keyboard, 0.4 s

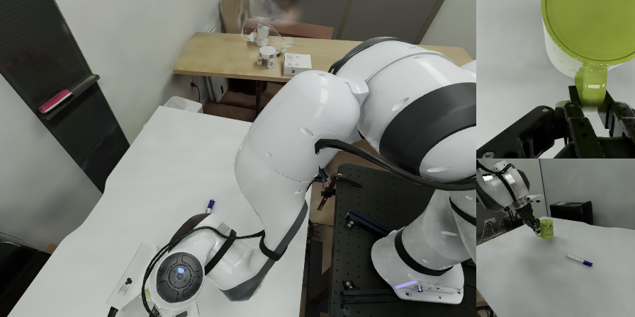R -188 729 134, -29 95 12, 34 -2 94, 18. Camera 830, 0 78 62, 100 0 0

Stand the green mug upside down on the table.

> a4 f19 s5 i1 q2 j1 x18
